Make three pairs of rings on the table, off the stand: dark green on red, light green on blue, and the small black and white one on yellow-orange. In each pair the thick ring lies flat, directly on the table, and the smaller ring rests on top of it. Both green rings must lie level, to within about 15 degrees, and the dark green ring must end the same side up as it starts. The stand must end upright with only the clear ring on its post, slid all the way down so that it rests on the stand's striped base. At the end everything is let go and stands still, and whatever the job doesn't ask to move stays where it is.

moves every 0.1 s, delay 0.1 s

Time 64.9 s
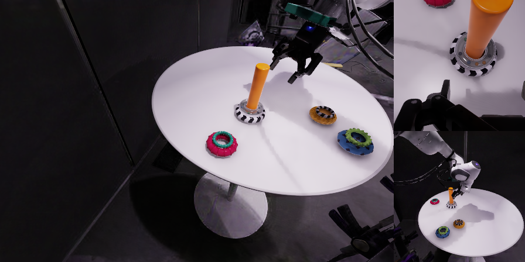C546 R565585391452585478457500591088e625467307

hold
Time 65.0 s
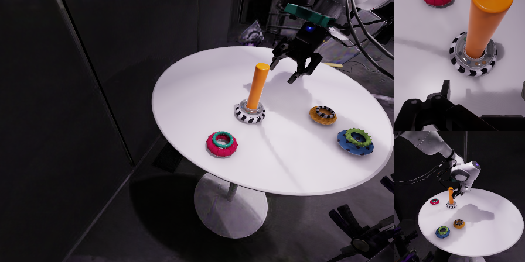C546 R565585391452585478457500591088e625467307

done
